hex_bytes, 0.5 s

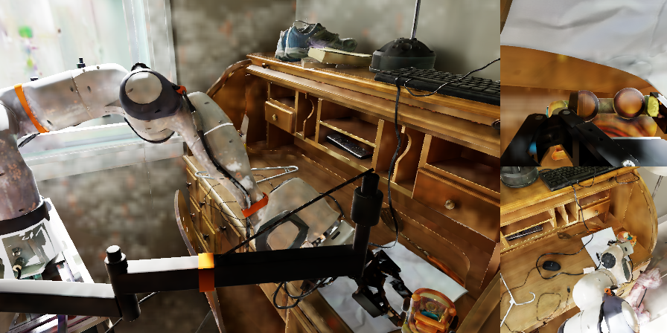R 305 532 490, 68 59 -44, 57 -5 82, 71. Camera 751, 0 41 91, 100 0 0

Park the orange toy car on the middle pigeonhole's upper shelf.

67995E47573C7F8763A66
